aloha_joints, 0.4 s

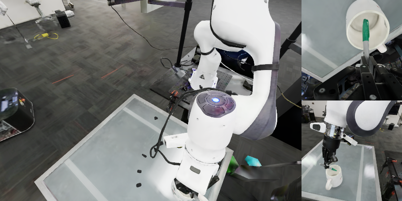R joints 3 23 15 -119 7 156 -38, 624 220 161, 22 22 -95, -74 67 -2, 10. Camera 756 150 686, -51 -40 -76, -61 79 0
[0.057, 0.395, 0.263, -2.069, 0.128, 2.726, -0.664, 0.12]

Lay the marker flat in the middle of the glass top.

[0.048, 0.303, 0.275, -2.059, 0.145, 2.607, -0.660, 0.00]
